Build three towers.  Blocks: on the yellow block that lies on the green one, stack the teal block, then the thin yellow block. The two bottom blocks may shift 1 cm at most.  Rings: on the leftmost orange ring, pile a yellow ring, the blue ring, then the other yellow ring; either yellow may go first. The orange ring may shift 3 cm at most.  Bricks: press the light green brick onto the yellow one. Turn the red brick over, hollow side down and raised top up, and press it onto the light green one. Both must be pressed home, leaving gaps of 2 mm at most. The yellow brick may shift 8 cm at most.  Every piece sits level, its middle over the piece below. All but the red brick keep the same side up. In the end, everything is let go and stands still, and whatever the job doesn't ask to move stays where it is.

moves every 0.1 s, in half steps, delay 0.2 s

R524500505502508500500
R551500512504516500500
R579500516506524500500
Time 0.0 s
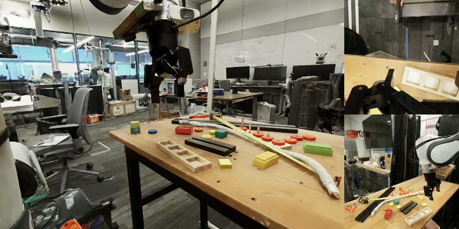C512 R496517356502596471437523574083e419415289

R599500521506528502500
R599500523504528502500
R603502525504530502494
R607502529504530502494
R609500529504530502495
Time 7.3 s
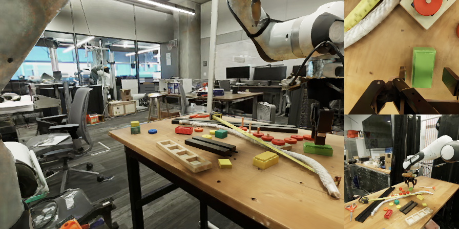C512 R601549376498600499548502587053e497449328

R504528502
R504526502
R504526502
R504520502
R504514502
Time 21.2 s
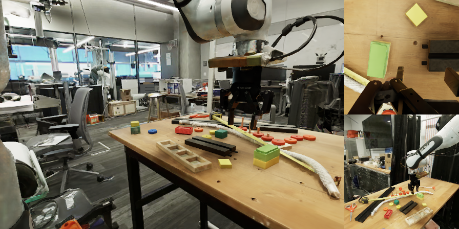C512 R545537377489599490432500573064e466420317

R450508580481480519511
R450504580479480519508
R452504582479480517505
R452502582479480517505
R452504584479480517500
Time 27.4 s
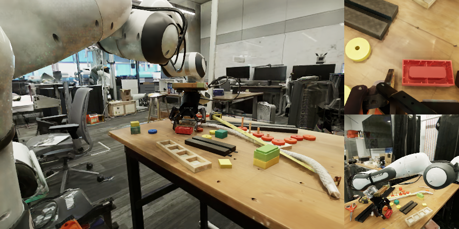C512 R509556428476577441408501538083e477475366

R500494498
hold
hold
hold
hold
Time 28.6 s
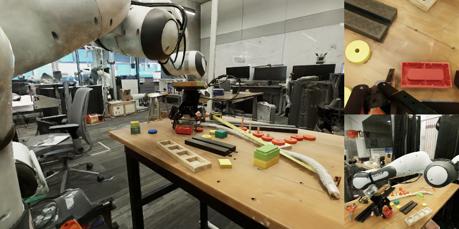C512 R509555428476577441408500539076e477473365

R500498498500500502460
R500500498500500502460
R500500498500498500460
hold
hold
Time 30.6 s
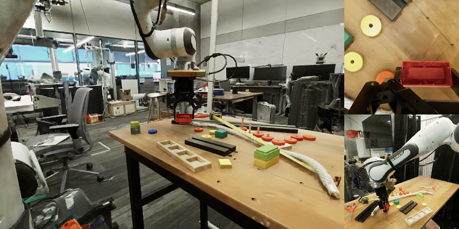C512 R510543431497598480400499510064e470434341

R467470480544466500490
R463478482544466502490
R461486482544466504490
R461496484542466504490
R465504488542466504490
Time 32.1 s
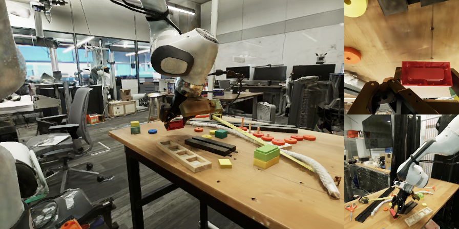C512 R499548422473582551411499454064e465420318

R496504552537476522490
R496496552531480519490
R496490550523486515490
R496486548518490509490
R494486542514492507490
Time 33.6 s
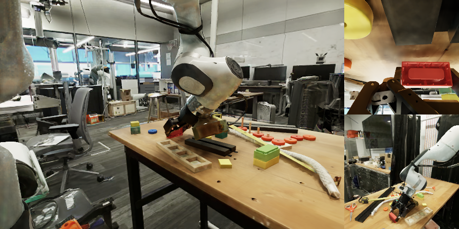C512 R499554423455567559419499441064e481428316

R494500532510494506490
R494500532510494506490
R494500532510496506490
R494500532510496506490
R494500532510494506490
R494500532508494504490
R495500528508496504490
R497498514506496504490
R498498502506496504490
R500498494506496504490
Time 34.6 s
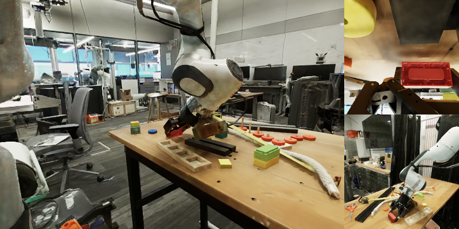C512 R499554425455566560420499440064e482429316

R500498490506496504490
R498498492506496504519
R496498496504496502519
R492498500504496502519
R492496504504496502513
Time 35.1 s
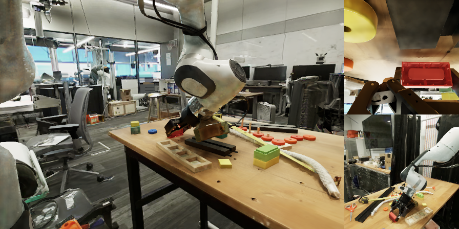C512 R500554423454565560420499440067e482429316

R494494510
R497490512
R499490512
R499490512
R500492510
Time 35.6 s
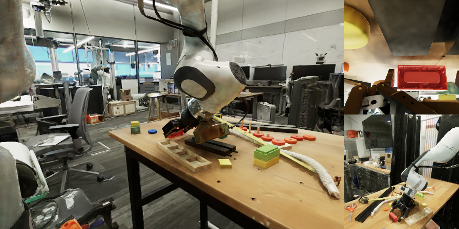C512 R499555422453565560421499439083e483429315

R502494508
R502496504
hold
R500500500488500491500
R500500498475500481500
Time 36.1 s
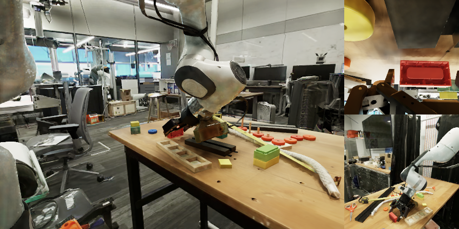C512 R499554424453564561421500439083e483429315

R500500496461500472500
R502496496452502462500
R504492494450502458500
R508486492450504456500
R511486487450504454500
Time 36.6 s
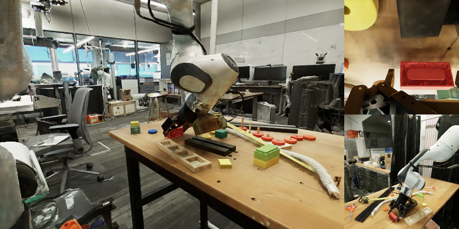C512 R498555424457575550422498437083e479428318

R515486485452506454500
R515486487456506456500
R516484491458506456500
R516484495458506458500
R514482495458506460500
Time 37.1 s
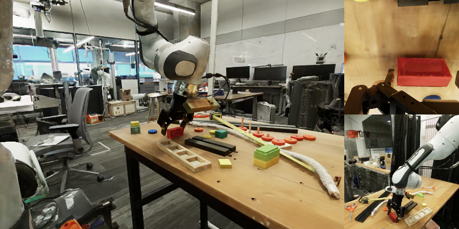C512 R498555423477594523423497437083e468424325

R512480497458506460500
R514480499460506460500
R514482503460504460500
R512486507460504460500
R513490511460504462500
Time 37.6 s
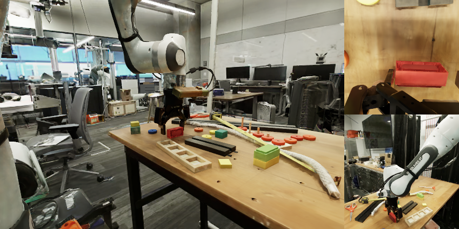C512 R499555421499600497422497437083e463424331

R513494515460504462500
R513498517460504460500
R515498519460504460500
R513500521462502458500
R513498525462502458500
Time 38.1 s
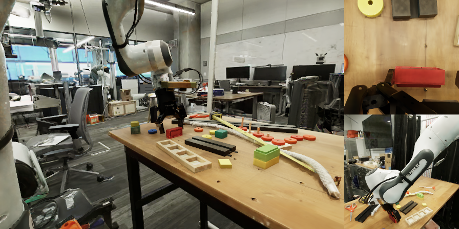C512 R499554418520593469422496438083e461429340

R513498525462502458500
R513496527462502458500
R511496529474502467500
R512496531487500477500
R511492527497500484500
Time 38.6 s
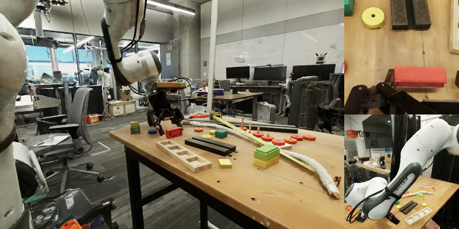C512 R500555417537576446421495439083e459438353

R513486523501500488500
R511482520503500488500
R507482520503500488500
R501486516504500490500
R499492512502500494500
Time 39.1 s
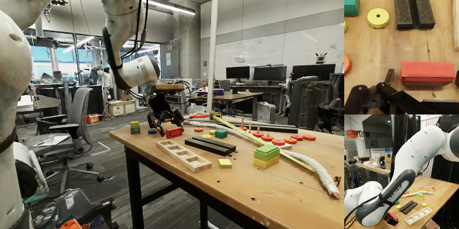C512 R501555419541571443421497439083e459443357

R498498506
hold
R504502498
R504504498
hold
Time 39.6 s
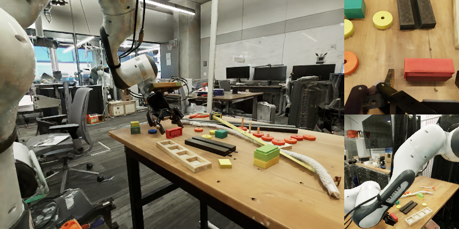C512 R501554421543570444421500439083e457443358

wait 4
R498482500
R498466500
R498444494
R495426486500496502500
R493436484
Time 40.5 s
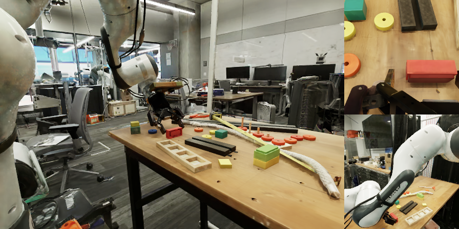C512 R502553421543570443420501440083e457443358

R491454484
R489474480
R489488478
R489494478
R489494480
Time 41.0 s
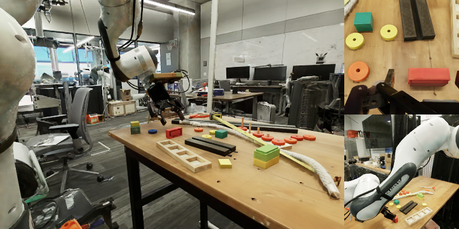C512 R502545422545570444421502439083e456440356

R491492484
R493492488
R496494492
R496498496
R496504500
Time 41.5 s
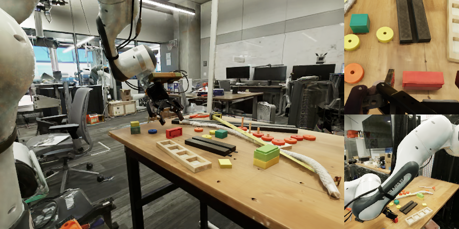C512 R501544420545570444422500438083e456438354

R498508504
R498508506
R500508508
R500506508
R502506506
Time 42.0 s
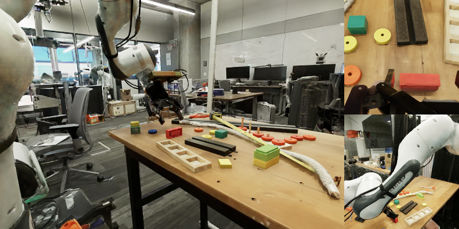C512 R501543419544570444421500438083e456437353

R502504504
R502504504
R502504502
R500504502
R500504502
R500502502
R502502504
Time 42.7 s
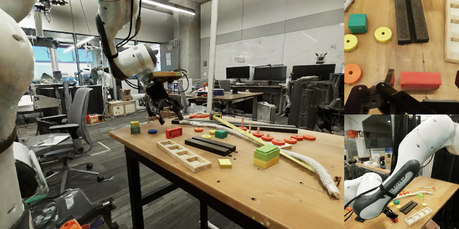C512 R501544419544571444422500438083e456437353

hold
R502500504
R502498504
R502498504
hold
R500504502
R500512500
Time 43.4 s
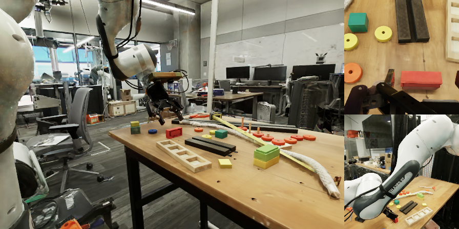C512 R501544420544571445422500438083e456438354

R500516500
R500520500
R502520502
R502520502
R502520502
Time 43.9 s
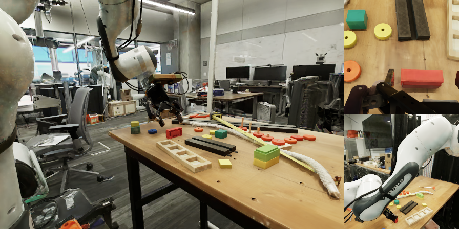C512 R501546420543571444422499438083e456439354

R502520500
R502520500
R502520500
R502518500
R502518500
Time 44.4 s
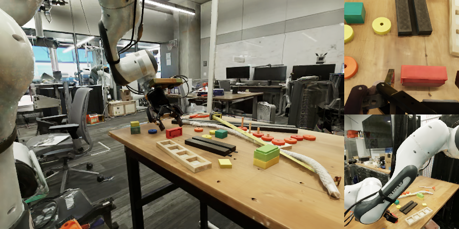C512 R501550420543571444422498438083e457440356

R502518500
R502514500
R504510500
R504504500
R504500500
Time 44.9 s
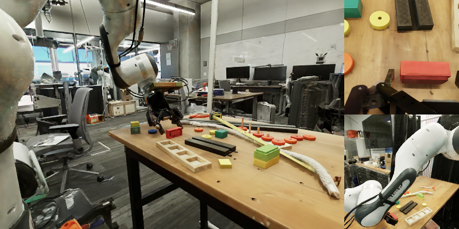C512 R500554419542571444421498438083e457442357

R504498500502500494500
R504498500502500494500
R504498500
R504498500
R504498500
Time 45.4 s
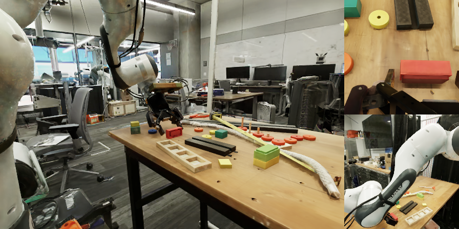C512 R500554420542571444421499439083e458442357

hold
hold
hold
hold
hold
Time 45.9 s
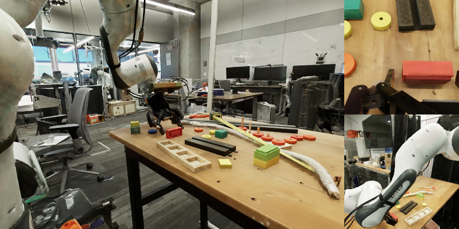C512 R501554420544571444421500439083e457442357

hold
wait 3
R500498498500500500460
R500498498500500500460
R500498498500500500460
R500498500500500500460
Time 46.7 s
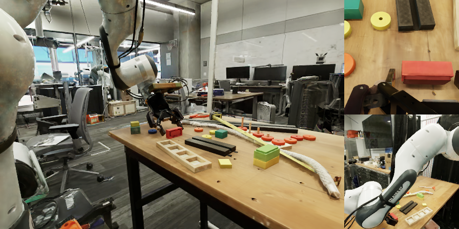C512 R501554420544570444421500438076e457442357

R500498500500500500460
R500498500500500500460
R500498500500500500460
hold
hold
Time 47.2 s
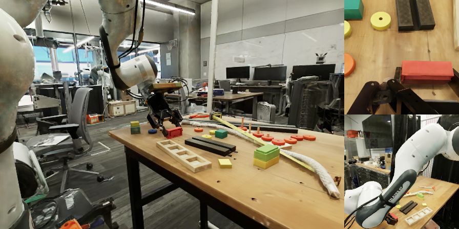C512 R501554420544570444421500438064e457441357

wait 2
R500472500504500504490
R500446500510500510490
R506416492523502519490
R509396482531502531490
R522398457538502538490
R533406438542502540490
R540434422542502538490
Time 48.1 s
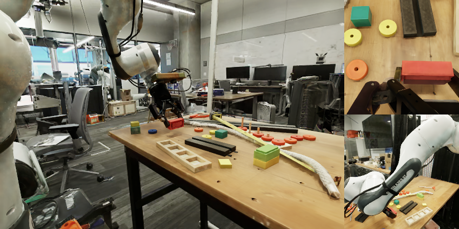C512 R503544421539578452421502439064e457435349

R542460414540500536490
R527482427529500529490
R525496431529498527490
R529504435531498529490
R524504447529498525490
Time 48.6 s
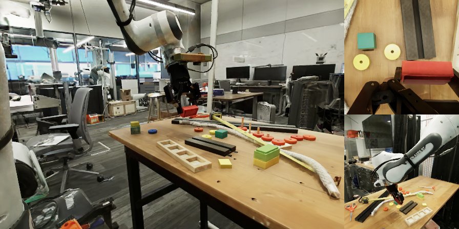C512 R514532410522594472419501441064e456421328

R535500440531500525490
R541498440533500526490
R532496450529498523490
R539496446531498525490
R541496446533498524490
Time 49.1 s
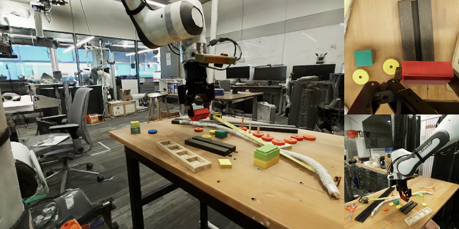C512 R522533399507599490419500442064e454417319

R534498456529498523490
R544496452531500523490
R546496450535500524490
R538496460531498521490
R544496454533498520490
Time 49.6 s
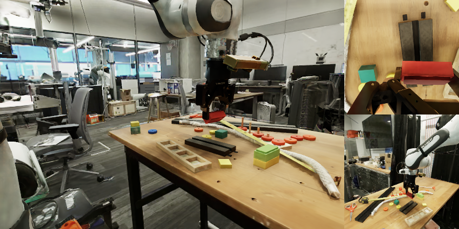C512 R531533389493599508418499443064e455416313

R546496454535498524490
R534498464531496525490
R544500460533496526490
R554500461535496528490
R551500474533496524490
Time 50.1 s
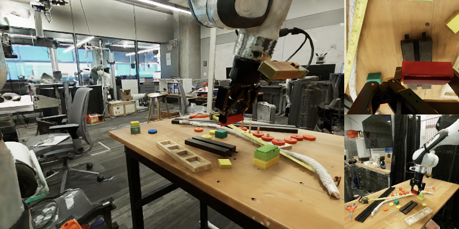C512 R540533377483595526417501444064e458416310

R557506473533498524490
R555510477533496524490
R553510481533496524490
R544508492527496519490
R540512498527496517490
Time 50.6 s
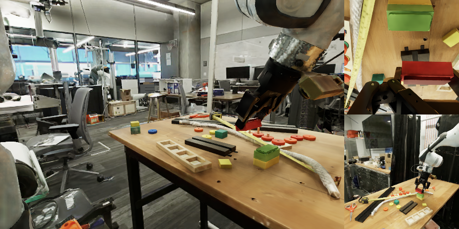C512 R547534367471586542417499445064e466419309

R532514504525496515490
R528514507525496513490
R528512505523496513490
R526508505521496511490
R526506505519498511490
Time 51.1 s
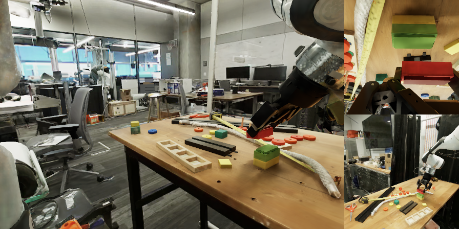C512 R552537363465579550417499445064e475423309

R524504507518498509490
R522504507518498509490
R520502507518496509490
R518500509516496507490
R517496511514498505490
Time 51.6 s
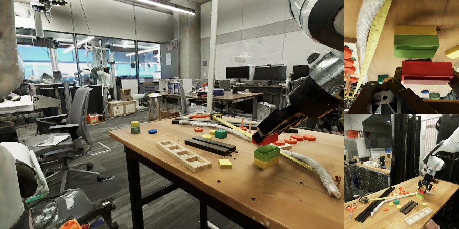C512 R554540361462575554417498445064e480426308

R515494515514498505490
R513492515512498503490
R511490516512498503490
R511490514512498503490
R511494512510498504490
